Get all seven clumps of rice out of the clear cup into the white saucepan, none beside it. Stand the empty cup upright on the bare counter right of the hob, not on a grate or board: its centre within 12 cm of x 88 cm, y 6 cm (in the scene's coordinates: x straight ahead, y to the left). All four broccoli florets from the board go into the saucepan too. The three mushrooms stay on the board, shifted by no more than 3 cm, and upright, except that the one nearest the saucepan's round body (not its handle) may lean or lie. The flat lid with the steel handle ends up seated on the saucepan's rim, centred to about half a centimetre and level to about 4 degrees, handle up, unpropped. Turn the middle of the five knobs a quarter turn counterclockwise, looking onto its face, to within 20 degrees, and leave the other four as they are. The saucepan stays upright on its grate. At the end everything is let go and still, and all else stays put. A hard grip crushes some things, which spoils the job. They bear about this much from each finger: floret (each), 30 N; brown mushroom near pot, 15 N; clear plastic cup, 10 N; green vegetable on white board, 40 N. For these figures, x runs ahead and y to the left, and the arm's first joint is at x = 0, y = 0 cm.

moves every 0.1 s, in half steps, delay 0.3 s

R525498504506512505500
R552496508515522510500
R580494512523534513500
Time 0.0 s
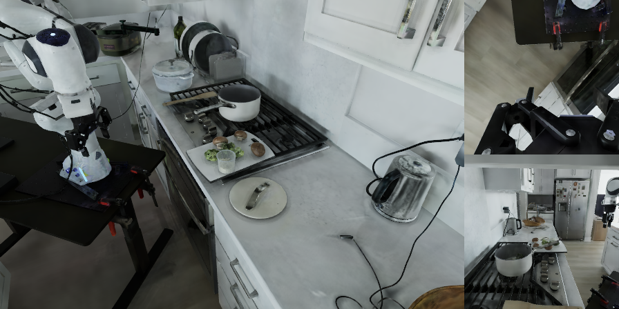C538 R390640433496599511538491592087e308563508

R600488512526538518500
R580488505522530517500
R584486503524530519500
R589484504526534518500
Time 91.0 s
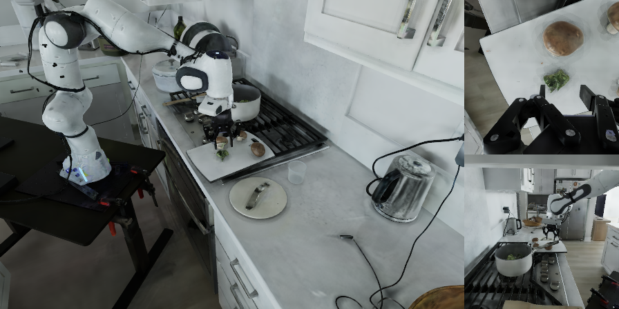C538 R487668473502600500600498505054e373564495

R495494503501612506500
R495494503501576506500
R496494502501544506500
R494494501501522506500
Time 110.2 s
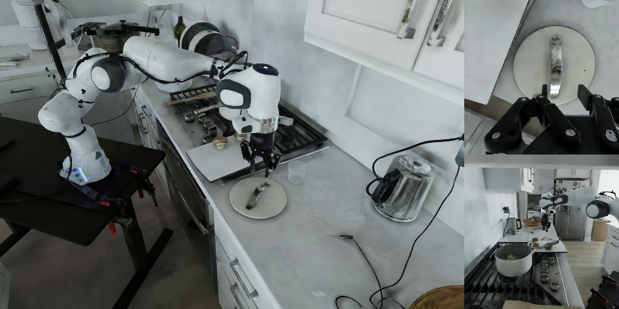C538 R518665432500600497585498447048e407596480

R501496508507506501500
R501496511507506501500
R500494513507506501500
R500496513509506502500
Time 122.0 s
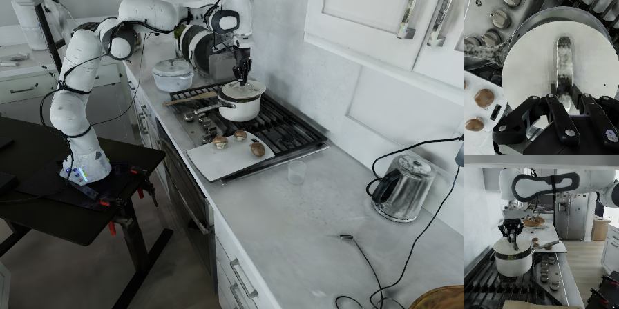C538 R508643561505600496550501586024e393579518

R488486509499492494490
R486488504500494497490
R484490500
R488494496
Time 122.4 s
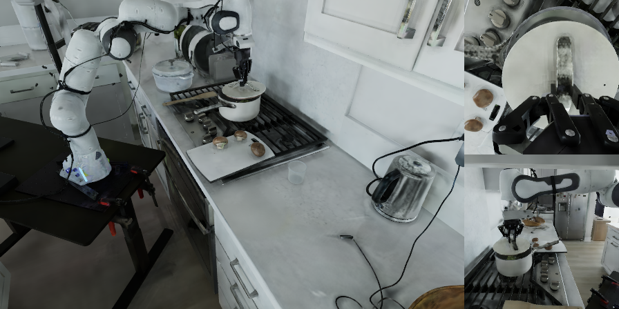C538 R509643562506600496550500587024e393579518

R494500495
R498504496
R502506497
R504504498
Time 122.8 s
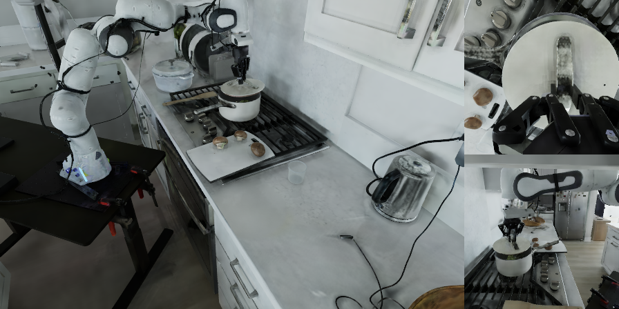C538 R507641562507600496548500588024e391577518

R506502499
R504500501
R505498504
R505498504
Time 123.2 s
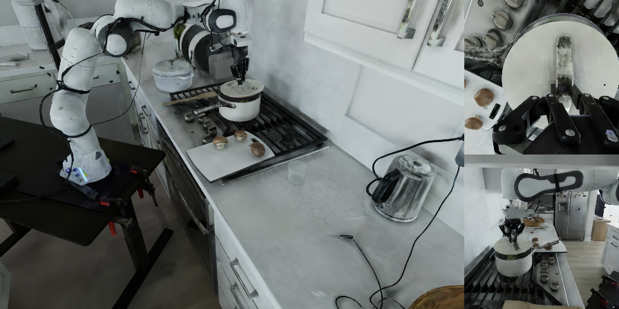C538 R506642562507600496548501588024e390577517

R505498504
R505498504
R505498504
R501506506
R497516508
R493524509
R490528510
R488528509
R485524506
R482522506
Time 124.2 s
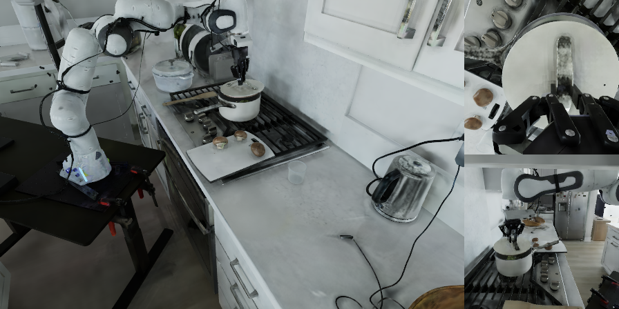C538 R506643562507600496547500588024e390577518

R483516505
R479512507
R475508506
R476506504
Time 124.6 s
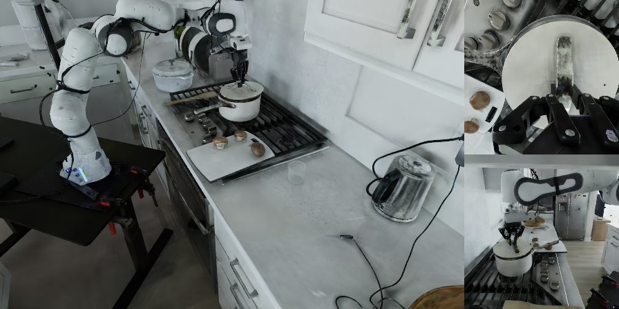C538 R506646563507600496547500588024e390577518

R479504501
R480502500
R482502501
R482502501
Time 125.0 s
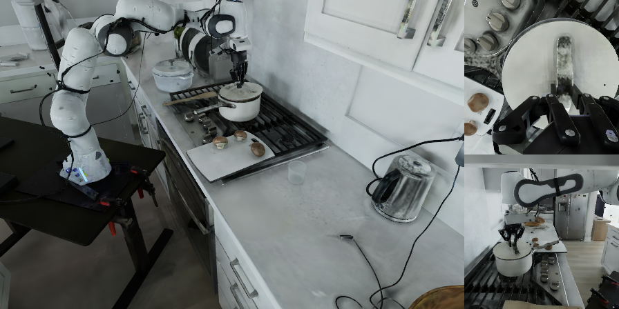C538 R505647564507600496546500589024e390577518

R482502501
R483502499
R487500500
R493500499
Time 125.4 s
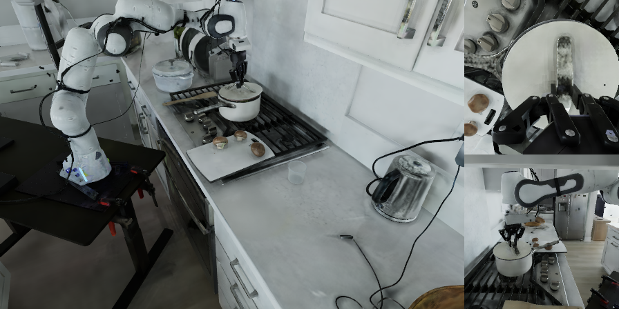C538 R505647564507600496547500588024e389576518

R494500501
hold
hold
hold
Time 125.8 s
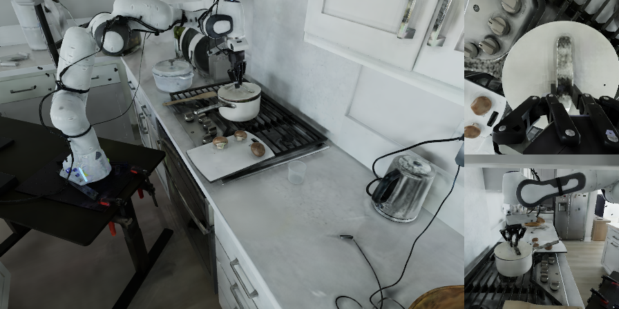C538 R503647564508600496548500588024e388575517

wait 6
R499506502
R499510502
R499514502
R500516500
R502518501
R502522501
R502522501
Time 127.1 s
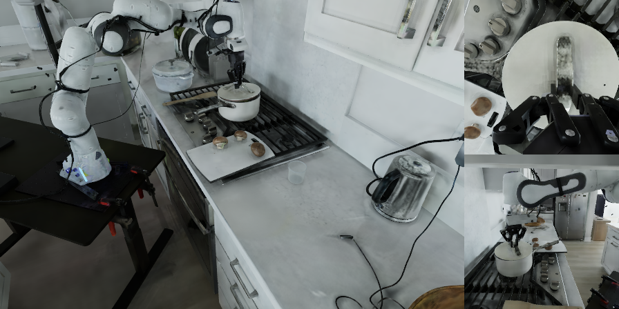C538 R503647564507600496548500588024e388575517

R502522501
R502522501500500500523
R502522501500500500523
R502520501500500500523
R506512499501500498516
R512500497500500497507
R514494496
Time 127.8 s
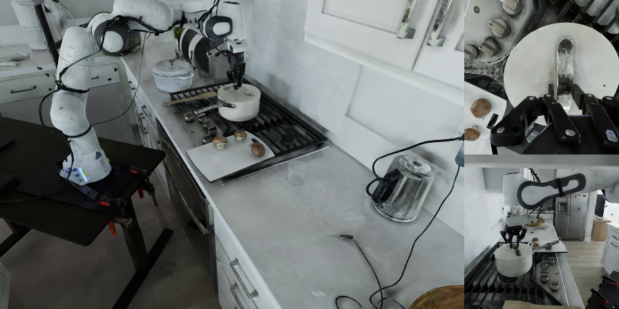C538 R501650565506600495548501588039e388574517

R511494496
R510494497
R507494498
R507494498
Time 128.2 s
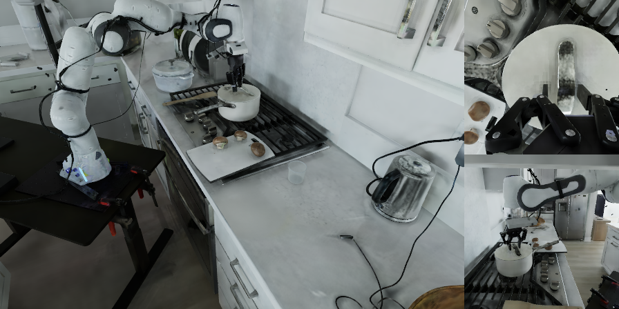C538 R502651564507600496548500588047e388574517

R506496499
R504498498
hold
hold
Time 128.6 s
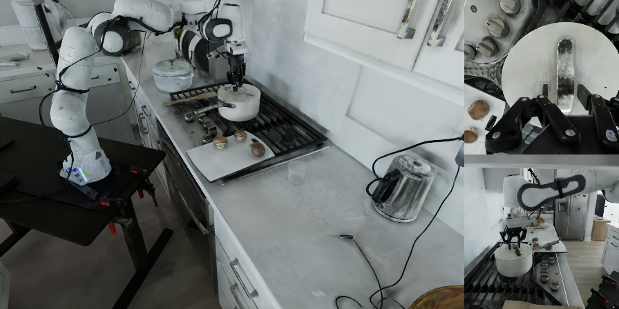C538 R503650564508600496548500588047e388575517

hold
hold
hold
hold
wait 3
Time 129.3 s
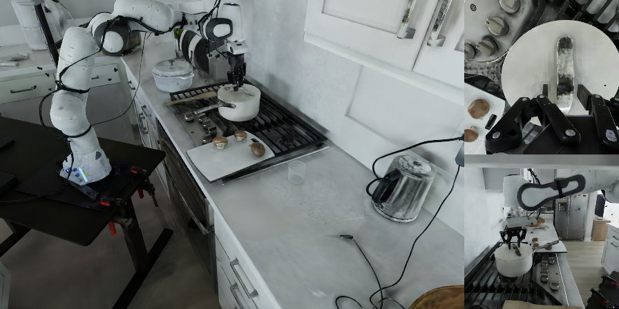C538 R503650564508600496548500588047e388575517

hold
hold
hold
hold
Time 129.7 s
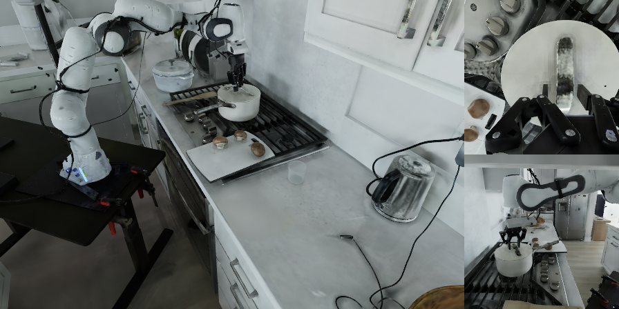C538 R503650564507600495548501588047e388575518

R497472500500500500507
R496446502500500500507
R468430502497508495507
R439428503491516488500
R410454501488526483500
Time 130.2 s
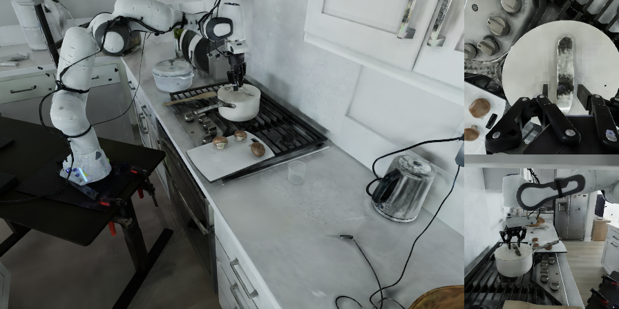C538 R503649564507600495548501588049e388575518

R388480496486530482500
R383502490486530482500
R384516485488530480500
R385524481487532477500
